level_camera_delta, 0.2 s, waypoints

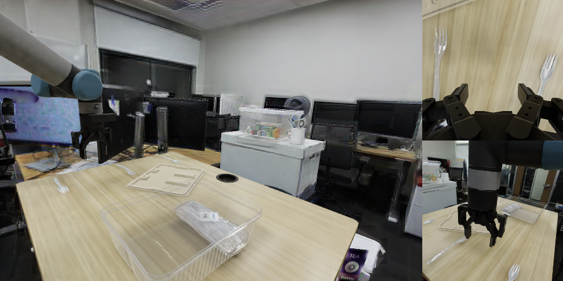R -426 243 748, 1 100 0, -52 1 -86, 70. Camera 340, 1 22 98, 100 -5 0

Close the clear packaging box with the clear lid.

R604497515500487500501
